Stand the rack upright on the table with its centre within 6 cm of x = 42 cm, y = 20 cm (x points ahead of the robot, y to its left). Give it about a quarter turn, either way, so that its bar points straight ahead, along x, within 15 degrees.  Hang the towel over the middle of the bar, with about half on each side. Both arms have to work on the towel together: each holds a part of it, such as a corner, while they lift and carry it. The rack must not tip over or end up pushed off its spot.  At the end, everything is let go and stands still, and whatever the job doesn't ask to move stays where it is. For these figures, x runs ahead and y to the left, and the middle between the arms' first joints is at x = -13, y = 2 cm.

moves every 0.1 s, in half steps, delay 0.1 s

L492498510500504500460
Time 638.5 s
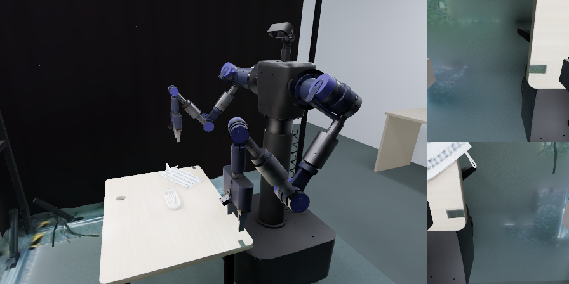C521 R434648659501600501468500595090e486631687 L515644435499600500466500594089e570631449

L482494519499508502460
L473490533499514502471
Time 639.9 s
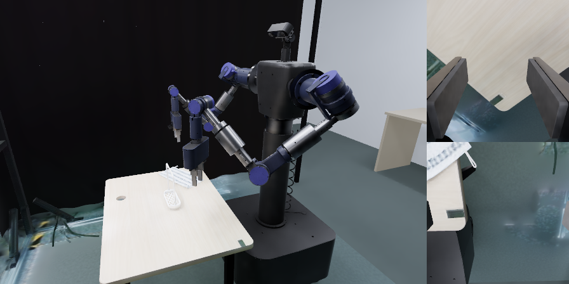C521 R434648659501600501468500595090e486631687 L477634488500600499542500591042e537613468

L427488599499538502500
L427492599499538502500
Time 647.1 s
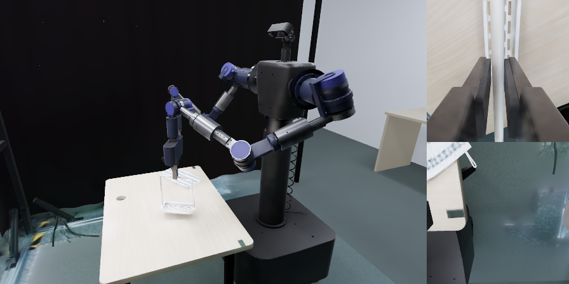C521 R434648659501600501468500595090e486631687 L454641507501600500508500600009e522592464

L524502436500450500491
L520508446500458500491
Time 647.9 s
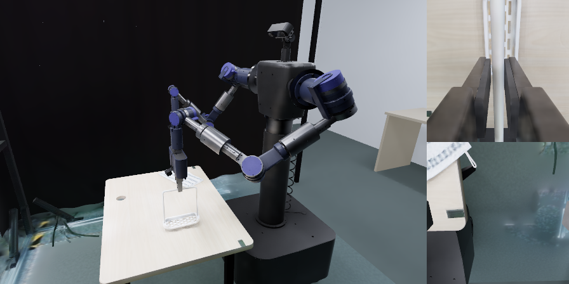C521 R434648659501600501468500595090e486631687 L459648492500600500465500594009e530602456

hold
hold
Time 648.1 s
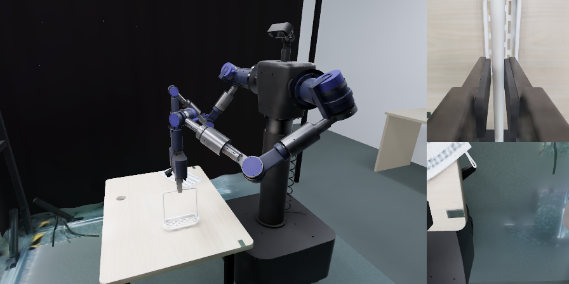C521 R434648659501600501468500595090e486631687 L459648492500600500465500594009e531602456

hold
R500500500500500500460 L500500500500500500527
R500500500500500500460 L500500500500500500527
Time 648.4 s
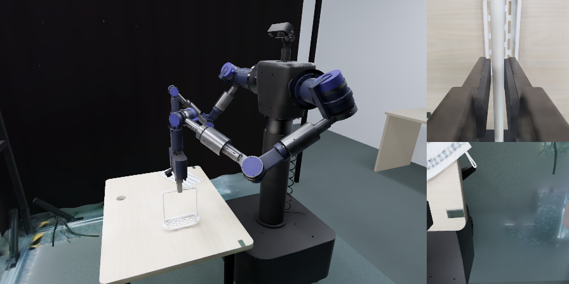C521 R434648659501600501468500595080e486631687 L459648492500600500465500594015e531602456

R500500500500500500465 L500500500500500500514
R500500500500500500482
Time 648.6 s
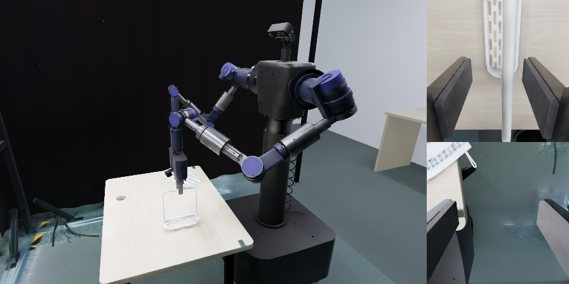C521 R434648659501600501468500595048e486631687 L459648492500600500465500594036e531602456

R500500500500500500494
hold
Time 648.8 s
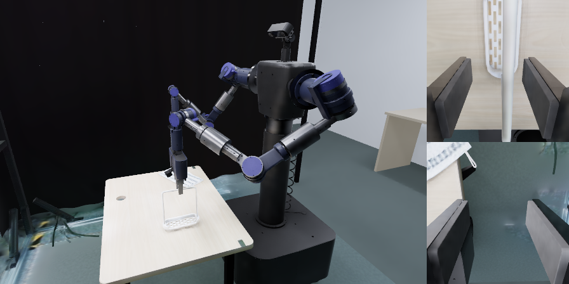C521 R434648659501600501468500595038e486631687 L459648492500600500465500594035e531602456

hold
hold
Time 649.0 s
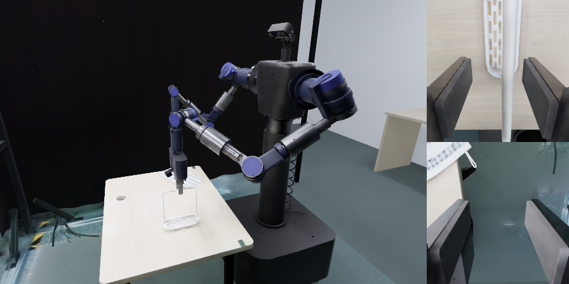C521 R434648659501600501468500595037e486631687 L459648492500600500465500594035e531602456

hold
L500484500
L500468500
L499448504
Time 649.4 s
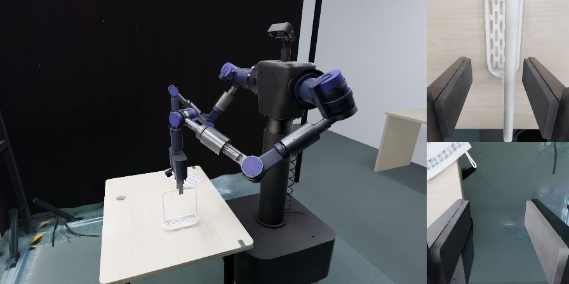C521 R434648659501600501468500595037e486631687 L459647491501600500465501594035e530602456

L497432509500498500500
R496504492499496502500 L489452553500490506500
